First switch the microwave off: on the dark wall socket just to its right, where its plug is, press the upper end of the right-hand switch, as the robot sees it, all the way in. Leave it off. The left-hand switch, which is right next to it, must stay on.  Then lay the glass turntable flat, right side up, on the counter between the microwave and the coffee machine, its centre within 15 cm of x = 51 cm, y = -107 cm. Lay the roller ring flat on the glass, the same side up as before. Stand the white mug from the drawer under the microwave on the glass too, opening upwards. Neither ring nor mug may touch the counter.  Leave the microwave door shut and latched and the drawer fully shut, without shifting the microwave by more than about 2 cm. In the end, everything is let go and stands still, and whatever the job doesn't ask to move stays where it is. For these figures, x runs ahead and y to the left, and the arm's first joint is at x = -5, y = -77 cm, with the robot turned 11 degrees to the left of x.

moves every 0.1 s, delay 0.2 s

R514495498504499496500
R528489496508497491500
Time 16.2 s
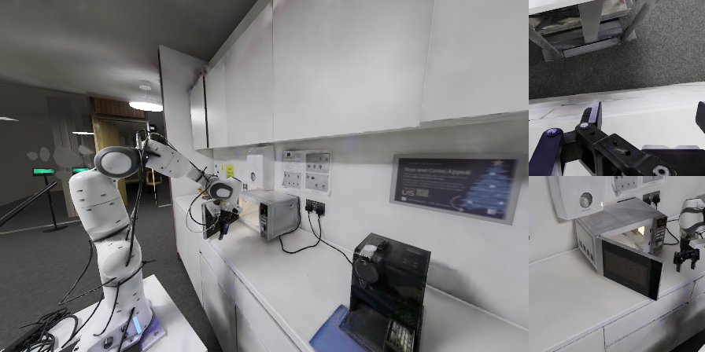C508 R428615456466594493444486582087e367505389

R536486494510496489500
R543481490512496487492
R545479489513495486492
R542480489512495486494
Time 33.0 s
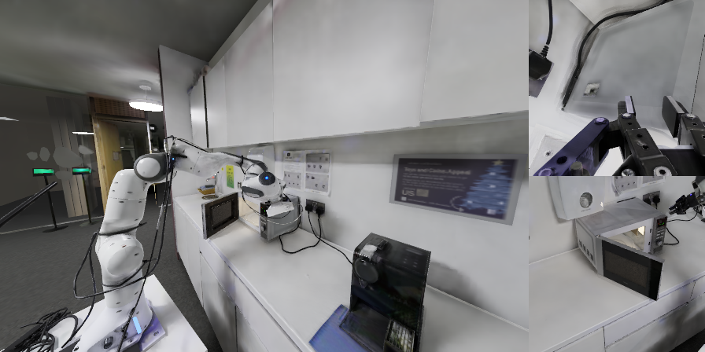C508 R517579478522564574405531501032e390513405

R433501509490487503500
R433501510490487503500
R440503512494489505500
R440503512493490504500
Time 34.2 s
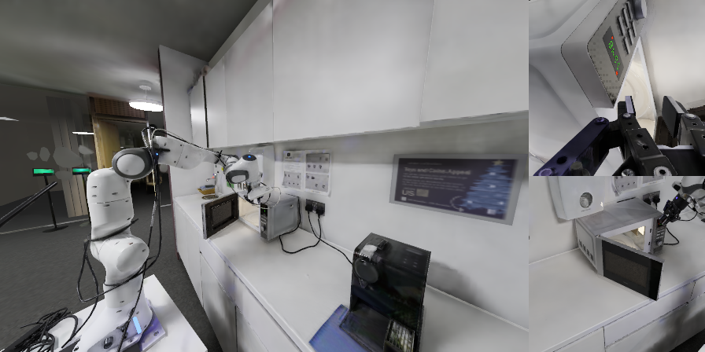C508 R481578490506586550411527464032e376507396

R442508503490491502500
R438509504488490502500
R446509502491492502500
R446510502490492501500
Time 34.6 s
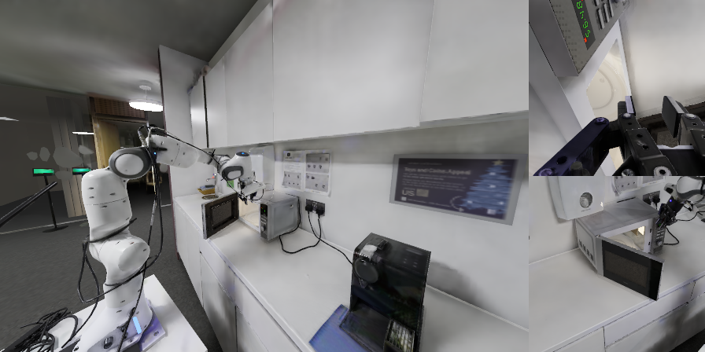C508 R470578494504591541415525454032e374506394

R445512500489492500500
R440513501487492499500
R448512499490494500500
R448513499489494499500
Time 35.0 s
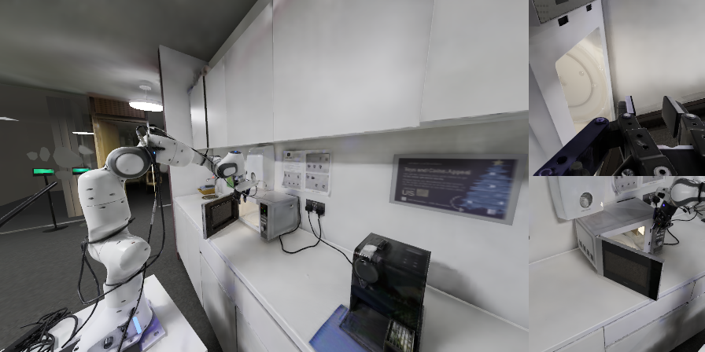C508 R460579498505594533419523446032e372505393

R448514498488494498500
R446516498487494497500
R451514497489495498500
R455514495490495498500
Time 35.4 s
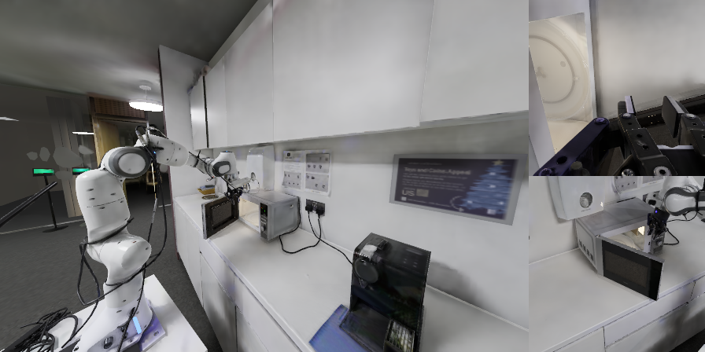C508 R447581503509597522424521438032e369505393

R462513492491496499500
R466512490491497499500
R468511489492497500500
R471511489493498500500
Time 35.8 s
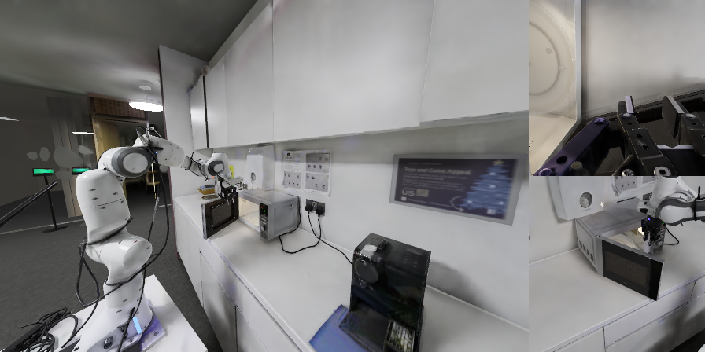C508 R437583507514598515429521433032e368505394

R475511488493498501500
R477511487494498501500
R479511487494499501500
R479511488494499501500
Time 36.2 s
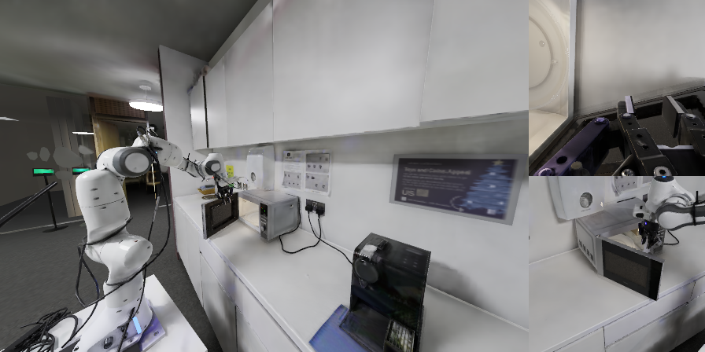C508 R432583508517598511431520430032e367505395

R479511488494499502500
R481511487494499502500
R484510487495500503500
R487510486495500503500
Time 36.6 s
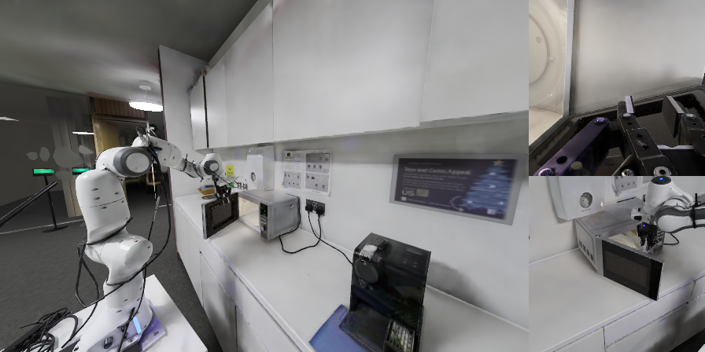C508 R430584509519598509432520429032e366505395

R489510486496500503500
R489509487496500503500
R489509487496500503500
R490508489497500502500
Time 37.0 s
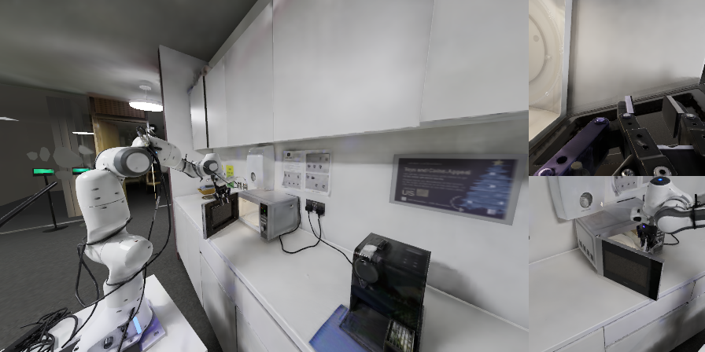C508 R429584508519598508432519429032e366505395

R492505492
R494502494
R497499496
R498497497
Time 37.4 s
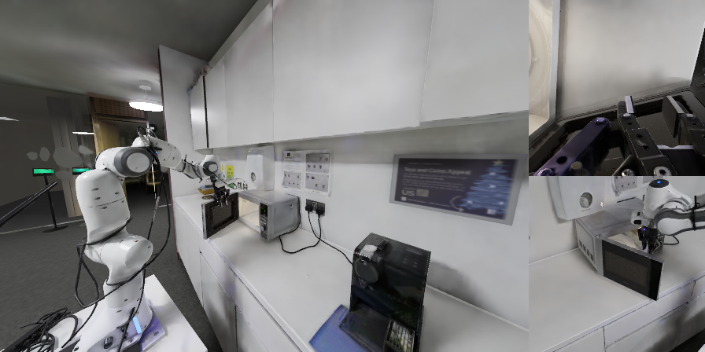C508 R427587506517598505432515428032e366505395

R499497499
hold
hold
hold
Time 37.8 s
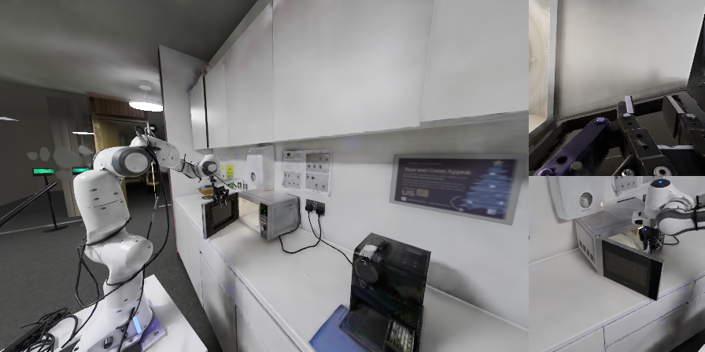C508 R426586505517598505432515428032e366505394

R500502501
R500501502
R500501502
R501501502
R501501502
R501501502
R501501502
R501501502
R501501502
R501500502
R501500502
R501499502
R501499502
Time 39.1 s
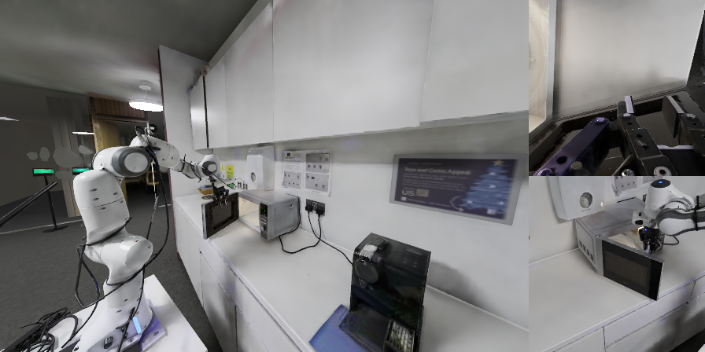C508 R426586505517598505432515428032e365505394

R501499502
R489499509
R477498516
R466498522502499500500
R459499525503497499500
R458499525507492497500
R458499526511487494500
R458501525514484493500
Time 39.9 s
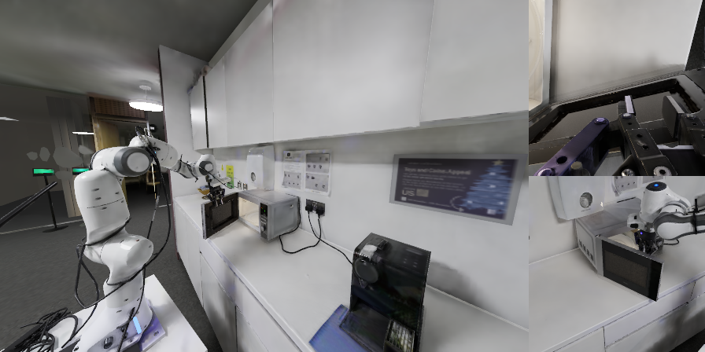C508 R417586511517598507434517427032e364505394

R458502520515483491500
R460502517514482490500
R461503516513482490500
R481501510512489487500
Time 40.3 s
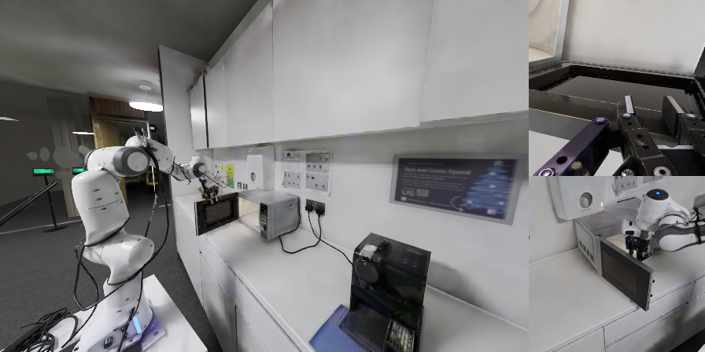C508 R405585522520595522445530422032e363505393

R501499505512496484500
R524498497511505482500
R539498492511511480500
R546498490511514480500
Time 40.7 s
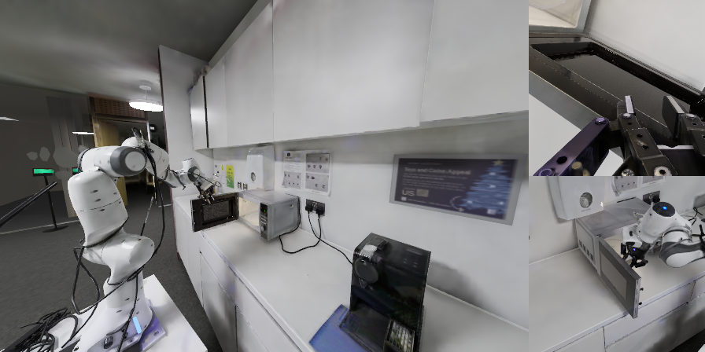C508 R400586527529589535456545422032e361504391

R548498490511515479500
R547499491512514480500
R547501494512514480500
R533502496509509487500
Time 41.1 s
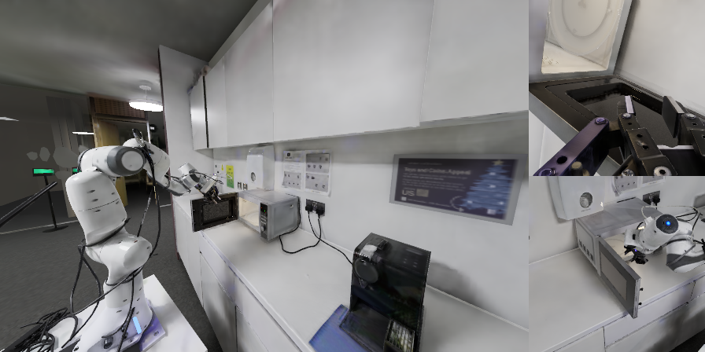C508 R412585526549579537456559433032e360504391

R532508499508508489500
R535510500508508489500
R538511502508509488500
R540518504508507491500
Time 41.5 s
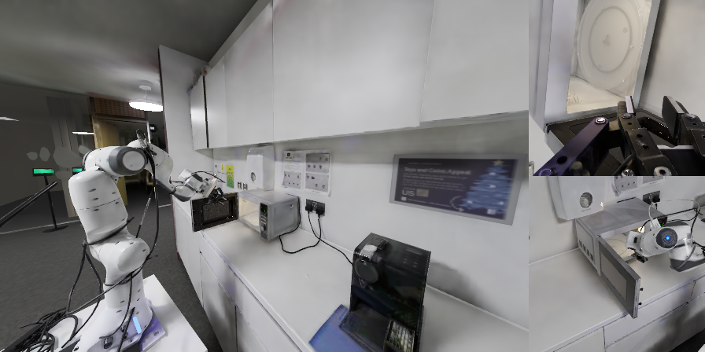C508 R425586524567565537459573446032e361505394

R540522507508506493500
R541525509507505494500
R531519509505503495500
R528524511505500499500
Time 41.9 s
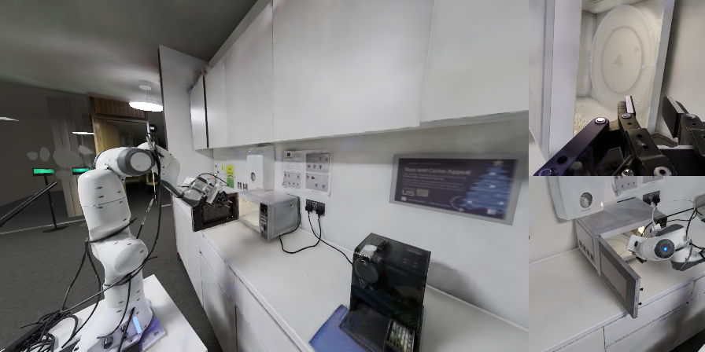C508 R436592524574556536461581456032e364506399

R526527513505497501500
R528533513505495503500
R523528510503495503500
R523531511503495504500
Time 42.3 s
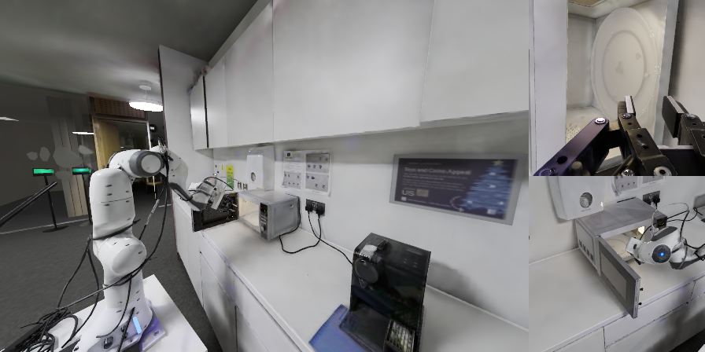C508 R444600526575554538460583461032e370508406

R522533513504494504500
R522535514504493505500
R519530512503494504500
R518528511502494504500
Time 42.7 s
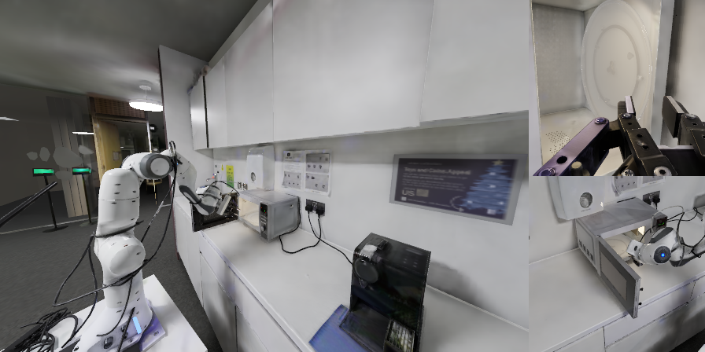C508 R450609528572556542458583462032e376511412

R515523511502494504500
R513520510502495503500
R512517508502495503500
R510515507502496502500
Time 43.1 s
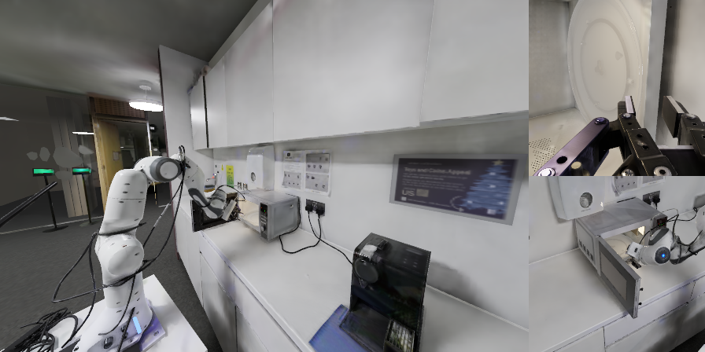C508 R455618531567558546455581463032e382514417

R509512506501496502500
R508510504501496501500
R507508504501496501500
R506508503501496501500
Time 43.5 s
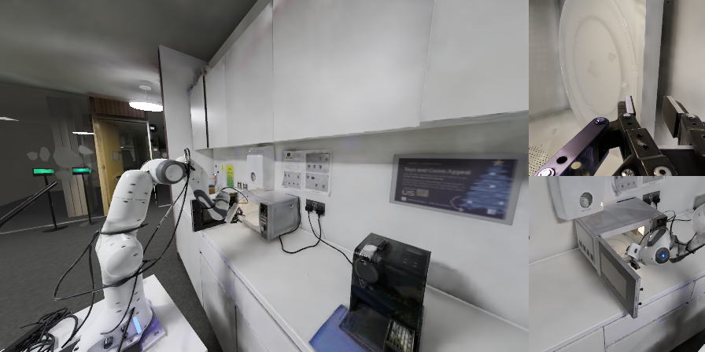C508 R457623532565559548454581464032e385517420

R506508503501496501500
R505506502500496501500
R503504502500497500500
R502501501
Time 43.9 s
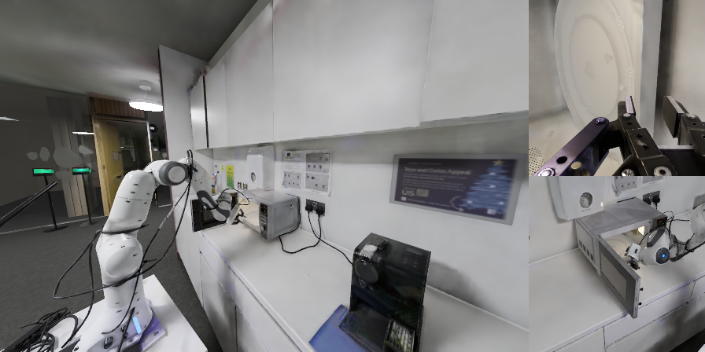C508 R459625533564559550453581464032e387518422

hold
R500499501500497499500
R500499500500497499500
hold
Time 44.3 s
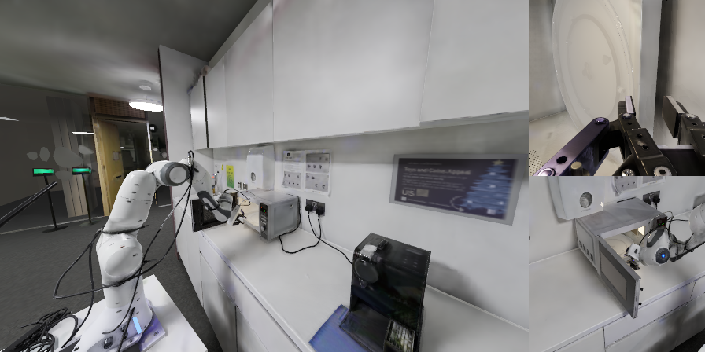C508 R460626533563559550453581464032e388519422

hold
hold
hold
hold
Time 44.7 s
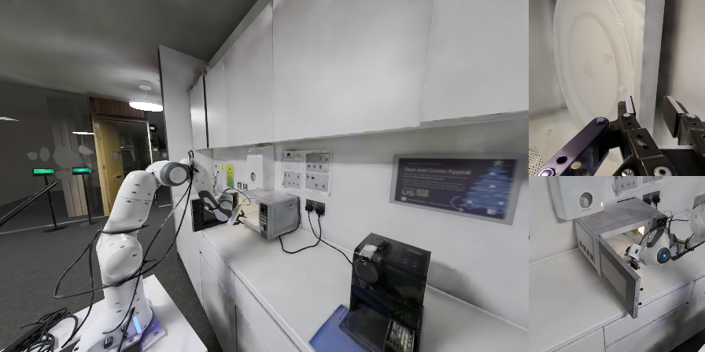C508 R460626533563559551454581463032e388519422

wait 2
R505502504
R510504508
R514505511499500500500
R516506512
R515506511
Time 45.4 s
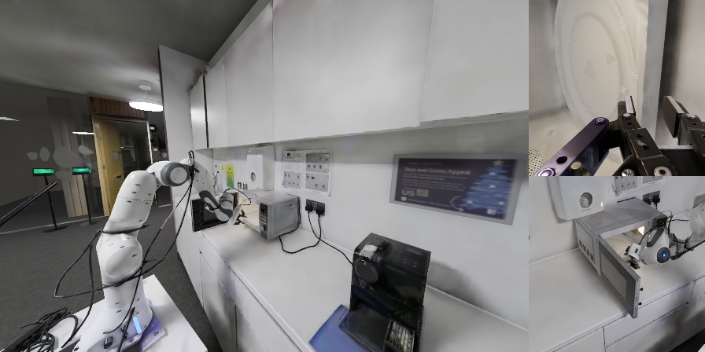C508 R461626534563558552454581464032e389520423

R513505509
R511504508
R510503508
R509502506
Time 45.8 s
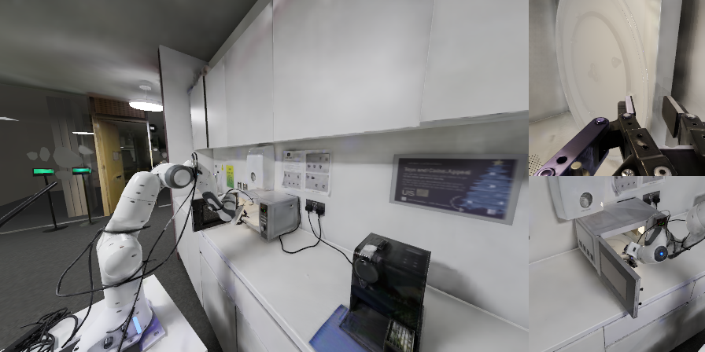C508 R465627537562558552454581464032e391522425

R508501505
R506499503
R505497501
R505494501
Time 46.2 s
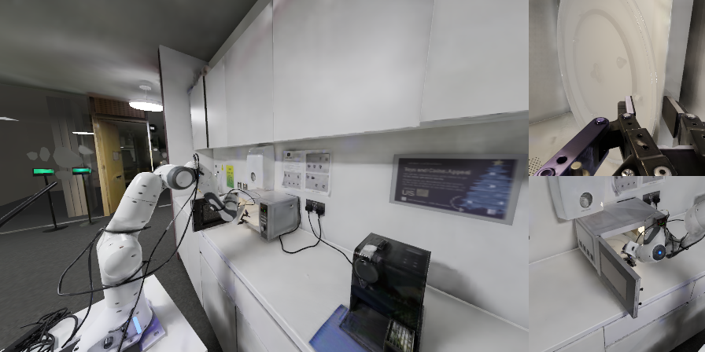C508 R466627539562558552454581464032e393523426

R506490502
R506487502
R506484502
R506481502
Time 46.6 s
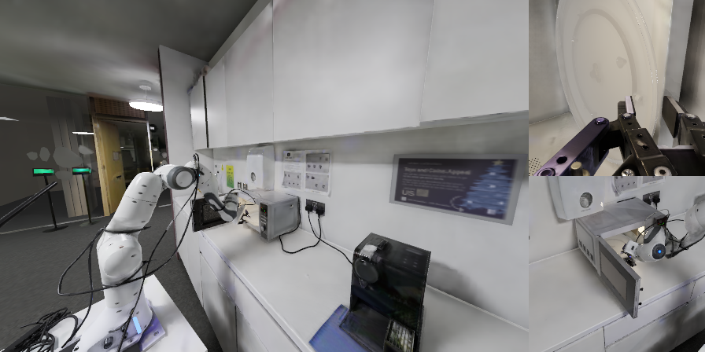C508 R466627539561559552454580463032e393523426

R506478502
R508477503
R510477504
R511483504
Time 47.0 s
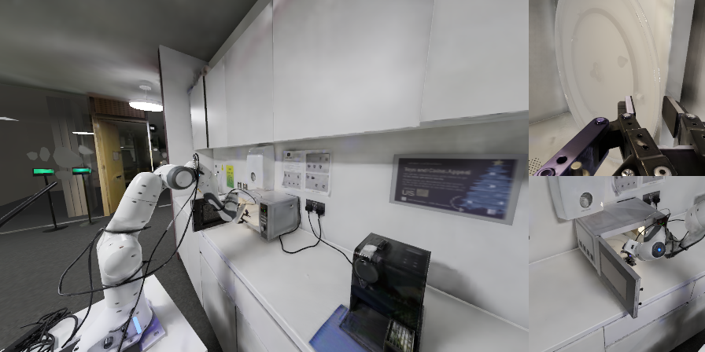C508 R466626539561560552453580463032e393523426

R512489503
R512494504
R512499505
R512503506
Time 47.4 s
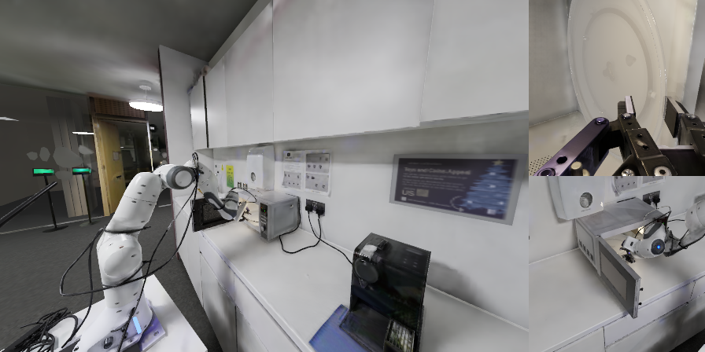C508 R468622541562559552454581463032e393523426

R512505507
R512505506
R511505506
R511505506
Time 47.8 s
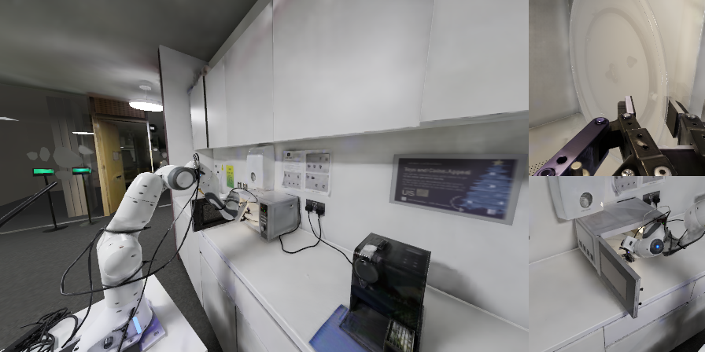C508 R470623542562559552454581463032e394524427

R510505505
R509504504
R507502502
R506501501
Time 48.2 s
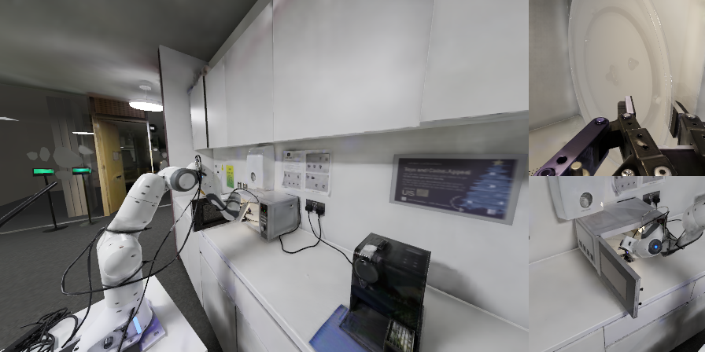C508 R472624543562559552454581464032e395526428

R505500500
R504500500
R504500500
R504500500
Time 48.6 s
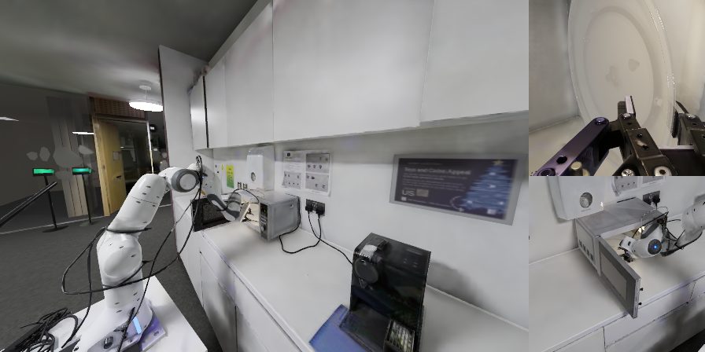C508 R472625544562559552454581464032e396527428

R503499500
hold
hold
hold
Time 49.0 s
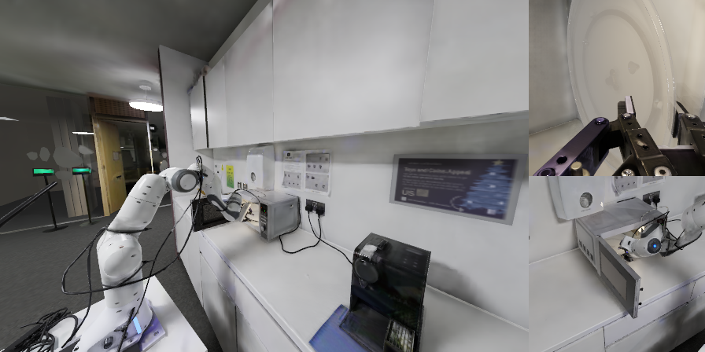C508 R473625543562559551454580462032e396527429

hold
hold
hold
hold
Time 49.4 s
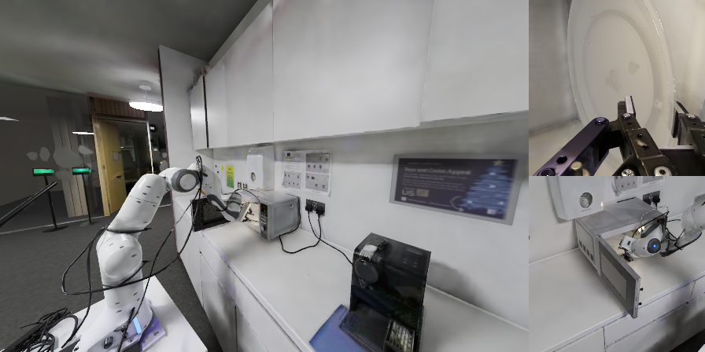C508 R473625544562559551454580462032e396527429

R500499500500501500467
R500499500500501500467
R500499500500500500470
R502499499500500499479
R503499498500501499483
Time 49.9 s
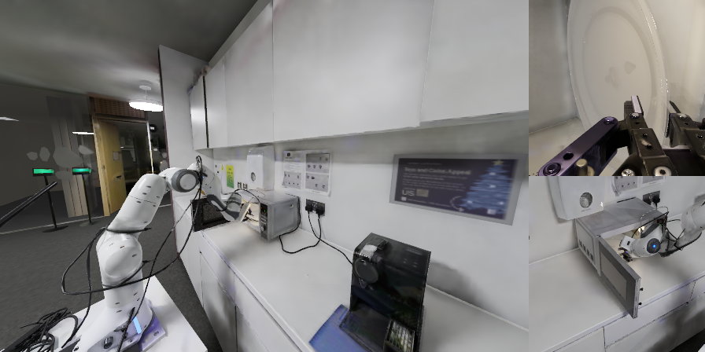C508 R473625544562560551454580462018e396527429

R503499498500501499483
R503499498500501499483
R503499498
R503499498
R503499498
R503499498
R502489497504501494490
R500479496509501489490
R499469495513501484490
R497461494516501481490
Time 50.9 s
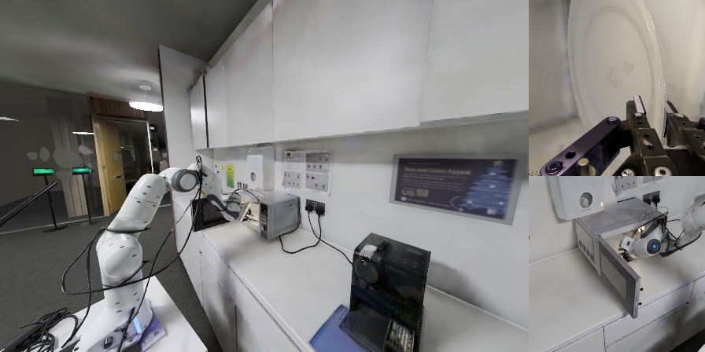C508 R473625544563558552455581463016e395527429

R495455492518502480486
R493453490519501480488
R492463489514501486490
R492468492511500490489
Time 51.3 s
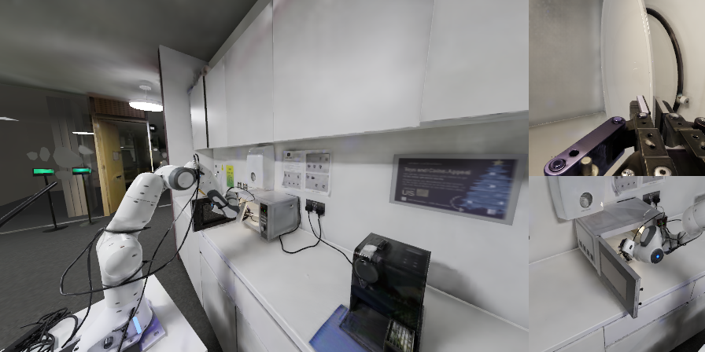C508 R473618544571541557470591473010e392524427

R492469495508499494489
R494469497507499494490
R495470498507499494490
R495471498506499495490
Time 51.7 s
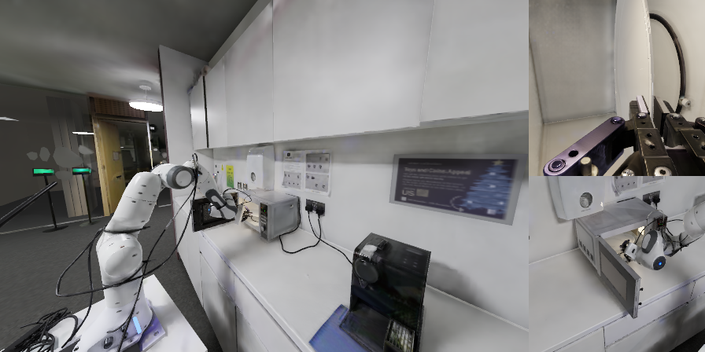C508 R472617542574534558475594478011e391523426

R495474498506499496490
R496481497504499497490
R499489497
R502497497
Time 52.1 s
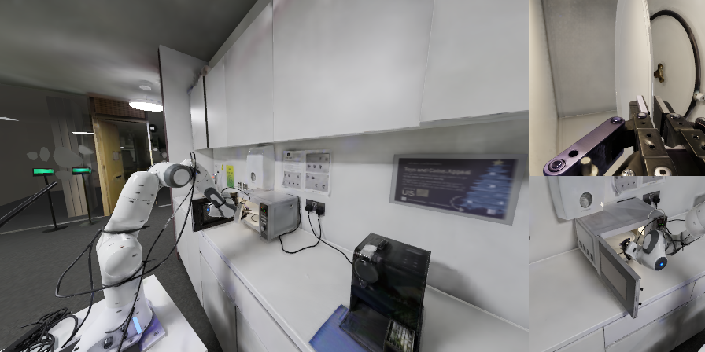C508 R471611543574528561478596482011e389521425

R503503498
R503505501
R502504503
R501503504
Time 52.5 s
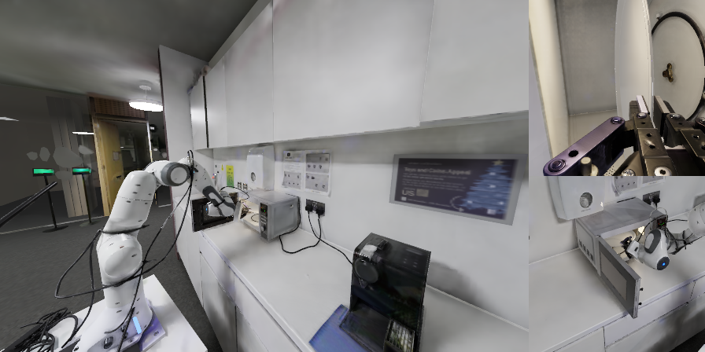C508 R471609541575526561480597483011e388519423

R501503504
R502503504
R502502504
R502502504
